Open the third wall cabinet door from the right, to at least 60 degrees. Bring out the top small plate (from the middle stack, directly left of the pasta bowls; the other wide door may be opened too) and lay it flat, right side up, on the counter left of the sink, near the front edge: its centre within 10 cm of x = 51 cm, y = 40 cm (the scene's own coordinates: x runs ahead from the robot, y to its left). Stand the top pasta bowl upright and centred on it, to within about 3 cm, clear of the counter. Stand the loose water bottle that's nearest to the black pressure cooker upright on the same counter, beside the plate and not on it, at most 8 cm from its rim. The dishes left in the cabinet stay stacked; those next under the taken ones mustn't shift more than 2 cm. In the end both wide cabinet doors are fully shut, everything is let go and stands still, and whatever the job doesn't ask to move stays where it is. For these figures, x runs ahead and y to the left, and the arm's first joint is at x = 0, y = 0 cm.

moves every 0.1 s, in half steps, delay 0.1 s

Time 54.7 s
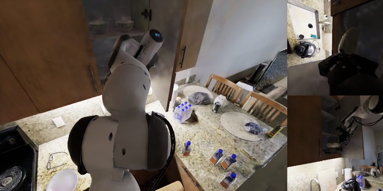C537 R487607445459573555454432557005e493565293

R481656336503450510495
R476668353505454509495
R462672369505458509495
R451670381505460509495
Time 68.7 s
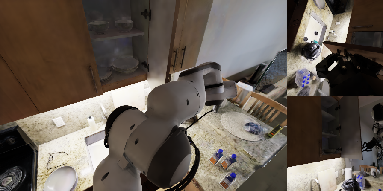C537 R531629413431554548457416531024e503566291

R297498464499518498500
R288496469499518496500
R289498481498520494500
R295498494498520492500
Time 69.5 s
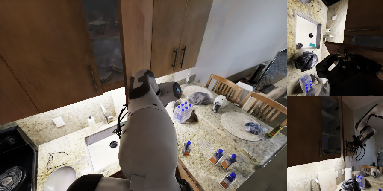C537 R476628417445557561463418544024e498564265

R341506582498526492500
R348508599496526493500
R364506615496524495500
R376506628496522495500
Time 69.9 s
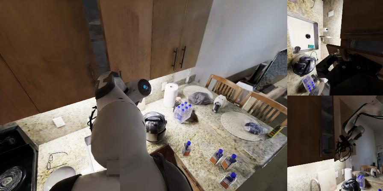C537 R453628427454560566468420550024e492563274

R399506627496520495500
R416504622498518492500
R435504610500516492500
R449502599500514494500
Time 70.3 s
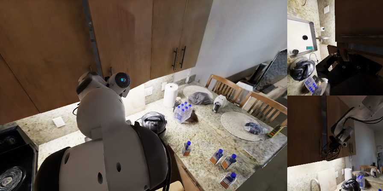C537 R441629438460562567471422555024e486564286

R460500588503510495500
R470498578503508495500
R474496571503506495500
R474496566503506495500
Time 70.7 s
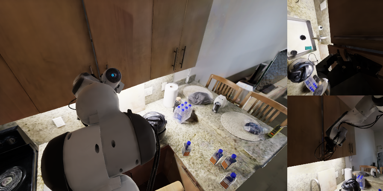C537 R436629448464563569474423558024e482566295

R481496554503504495500
R488498541503502495500
R492498530505500494500
R494498523505500494500
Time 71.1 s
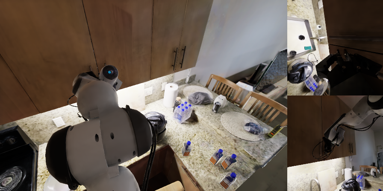C537 R434629451465564569475423558024e481567299

R498498520505500494500
R497498518505500494500
R496500516
R497502511
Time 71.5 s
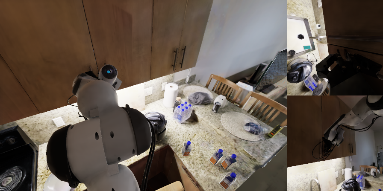C537 R434629453466563570473423557024e481567300

R500502508
R500502508
R500502508
R499502509
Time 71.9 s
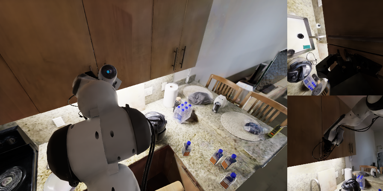C537 R434629453466563570472423557024e481567300

R500502508
R500502508
R500502508
R500502508
R499502509
R499502509
R515506481498502501540
R531512453496502499540
R566526428493506496537
R595536408488508495527
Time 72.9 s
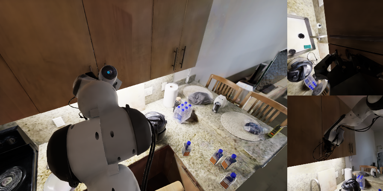C537 R437631450468565569473424559051e482566298

R631560408483512493517
R656580414479516492508
R693598434476522491500
R500500500500500500500
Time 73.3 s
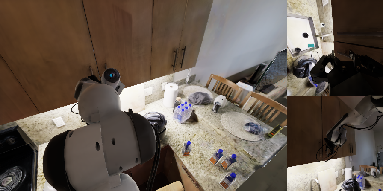C537 R442634446470567568473426561064e483565294

R500500500500500500500
R443468505505492503500
R453480498503494503500
R484496496
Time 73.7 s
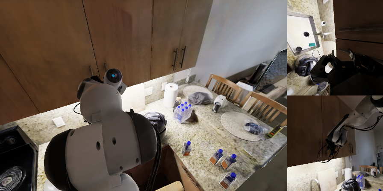C537 R443635446470568568473426562064e483565294

R489496497
R489496497
R504498472
R520500444
R554518418498502499500
R590538397493506496500
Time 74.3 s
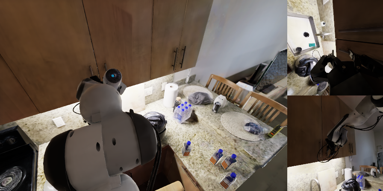C537 R444635444470567568473426562064e484565292

R633568401484512495500
R660590413479516492500
R675604436474518491500
R678614452472518490500
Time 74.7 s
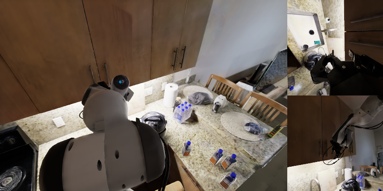C537 R466647435479574564478433571064e487564288

R674614467470518492500
R671616479470520492500
R668616488471520494500
R666618497472520496500
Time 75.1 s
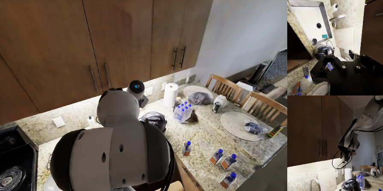C537 R492663433489582556485443581064e489565294

R664614502472522496500
R665612506472522498500
R664610504470522499500
R665610499469524501500
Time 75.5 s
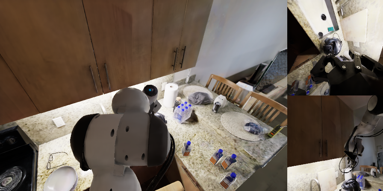C537 R513677434497588548494452588064e492568304

R665610493469526501500
R666610489470530503500
R664610481470534505500
R664610475468536506500
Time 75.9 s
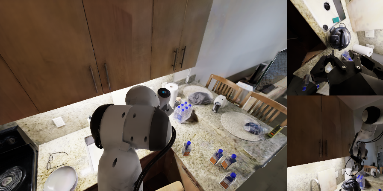C537 R538693433503593536507464593064e496575318

R663608471469538507500
R663606467469540507500
R662606463469542509500
R662608461470546511500
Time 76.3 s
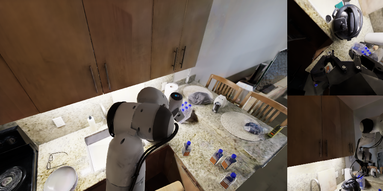C537 R564711427506598519530480593064e503587332

R657610460472546513500
R655614459475546514500
R645616460479544515500
R635618463482542516500
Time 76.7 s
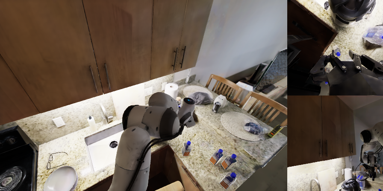C537 R587728419505600506550493586064e513602341

R607600473488534514500
R583582483493526512500
R547548496497516509500
R518520505499510509500
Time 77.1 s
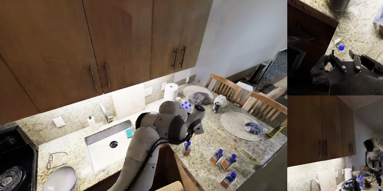C537 R600741415503600501560498580064e521614345

R500498508500506508500
R494488508502504508500
R494486502502504508500
R493488496500504508500
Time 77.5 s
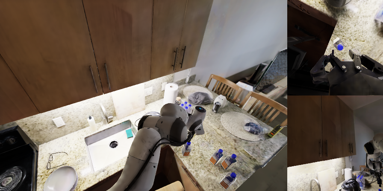C537 R600742417502600501561498579064e523617346

R496490493500502506500
R498492492
R498494494
R497496497
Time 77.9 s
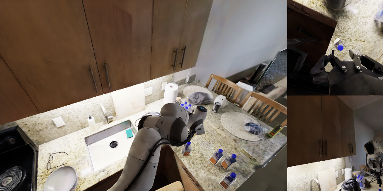C537 R600741416500600501563499578064e523617346

R498496499
R498496499
R498496499
R498496499
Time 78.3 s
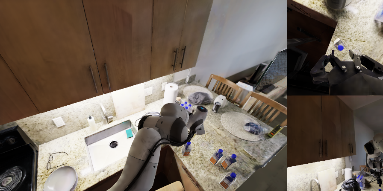C537 R600741416500600501562499578064e523617346

R497498497
R497500497
R497500497
R497502497
R497502497
R499526498
R502550499
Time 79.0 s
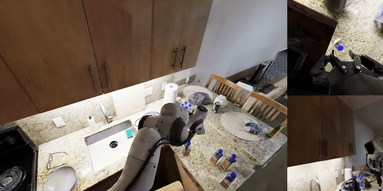C537 R600741416500600501562500579064e523617346

R505574503
R511596507
R517602514
R524602522
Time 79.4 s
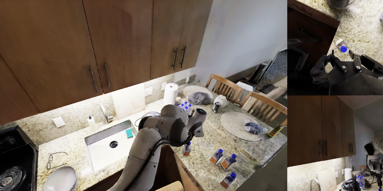C537 R598751413498600499562503578064e524622347

R527574525505500496500
R525548528505500496500
R517536522
R511536515
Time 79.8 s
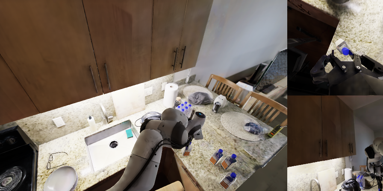C537 R600754415499600500562501578064e525626348

R509536514
R508536512
R507536510
R504534507
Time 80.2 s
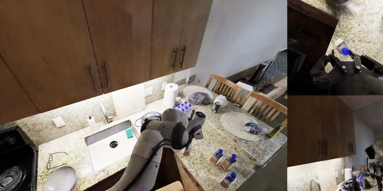C537 R601754416499600501562500579064e526627348

R502534506
R501534504
R501534504
R501534504
R501534504
R501534504
R501534504
R501534504
R501534504
R501522504
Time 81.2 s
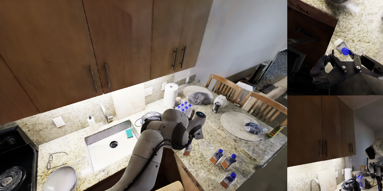C537 R601755416499600501562500579064e526627348

R499508502
R498498499
R498488499
R498480499
R498470499
R498472499
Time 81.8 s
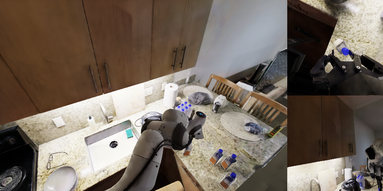C537 R602754416499600501562499579064e526628348

R498472499
R498472499
R498472499
R498472499
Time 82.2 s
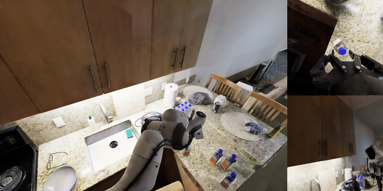C537 R602754417499600501562500579064e526627347

R497476497
R498482494
R500492492
R500500492
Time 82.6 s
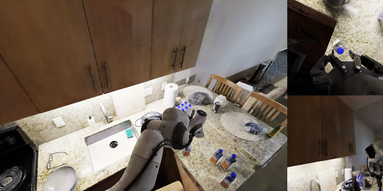C537 R601750417498600502562500578064e526625347

R500504494
R499504496
hold
hold
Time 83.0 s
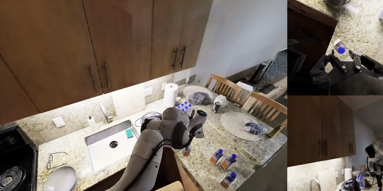C537 R601751416498600501562500579064e526625347

R504500501
R504500501
R504500501
R503500503
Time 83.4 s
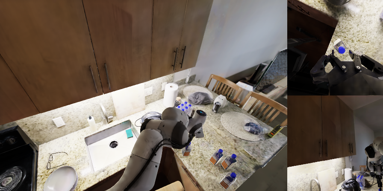C537 R601751416499600500562501579064e525625347

R503500503
R503500503
R503500503
R506506506502500499512
R509512510502500499512
R509526510502500499509
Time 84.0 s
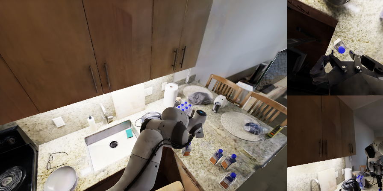C537 R601751416499600500562500578076e525625347

R507536510
R507546510
R508550512
R509546514
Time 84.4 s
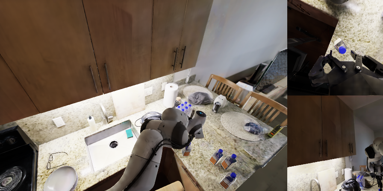C537 R601755415500600499562501578076e526627348

R508540519
R508530519
R508522520
R508516519
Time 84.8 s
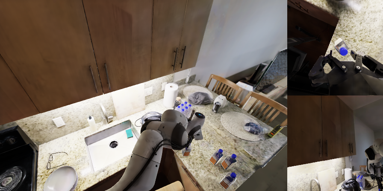C537 R601757415500600499562501579076e526629348

R508514519
R508514519
R507514517
R507514515
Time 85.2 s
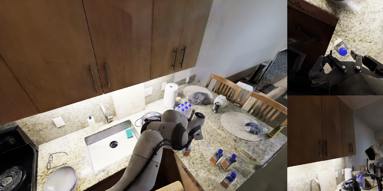C537 R601757416500600500562500579076e526630348

R505512509
R502508508
R499502504
R497498503
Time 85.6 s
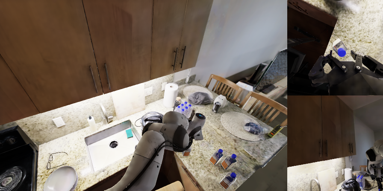C537 R603759417500600501562500578076e528632348

R496496501
R496496501
R496498499
R495498497
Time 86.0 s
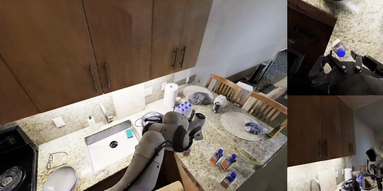C537 R602759417499600501562499578076e528632348

R497498497
R497498497
R497498497
R497498497
R496498495500500500460
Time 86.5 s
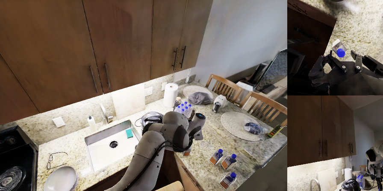C537 R602759417499600501562499578076e528632348

R493498492500500500460
R493498492500498500460
R495498491498498499460
R496496493499498498460
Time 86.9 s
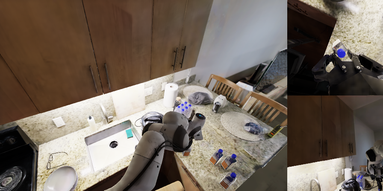C537 R602759417499600501563500578037e528632348

R498496494499498498460
R500496494499498498468
R500496494499498498468
R500490494499498498468
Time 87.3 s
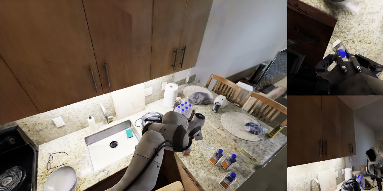C537 R602760417499600501562499578032e527632348

R500484494
R500464494
R503444495
R503424497
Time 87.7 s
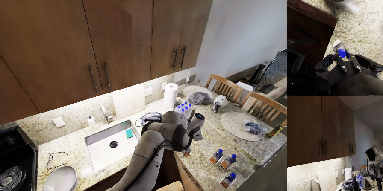C537 R601758416500600501562499578032e526629348

R504412501
R500426500
R497444497
R496464493
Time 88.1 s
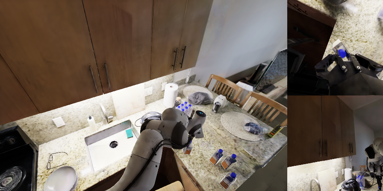C537 R602750417501600503562497578032e525625347

R498476492
R500480494
R501480496
R502478499
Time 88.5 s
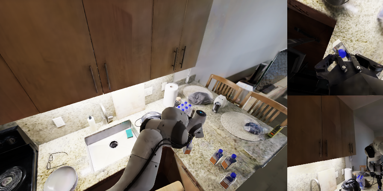C537 R601750417500600502562499578032e525623347

R502482499
R502488499
hold
hold
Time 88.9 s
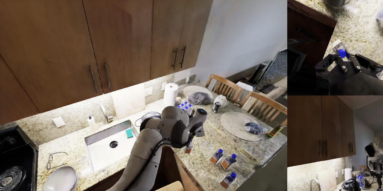C537 R602747417500600502562499579032e525622347

R501506498
R500506500
R501504502
R501504502
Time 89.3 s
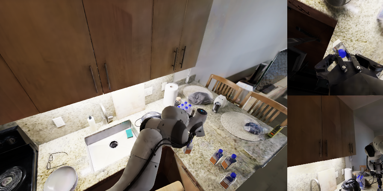C537 R601747416500600501561500579032e524622347

R501504504
R501504504
R501504504
R501504504
R480498502500498500490
R458492500500494500490
R419480496500486500490
R389464492502480499490
R353450485502472499490
R327442476502466501490
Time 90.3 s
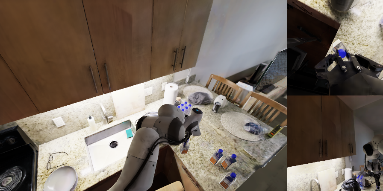C537 R586746417500600499554501584032e516614347

R309444464502462501490
R304448454504460501490
R305456445504460501490
R308462442504460501490
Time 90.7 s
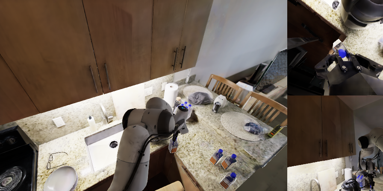C537 R557741415499600499537501593032e503601344

R314466440504460499490
R319468441504460499490
R322470444506460498490
R324472445506460500490
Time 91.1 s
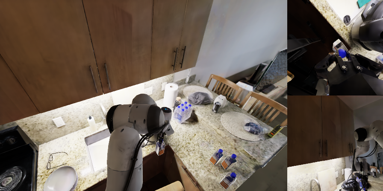C537 R532740409499600498520502598032e493592339

R327472447506460500490
R329474446506460500490
R333474447506460500490
R333476447506460500490
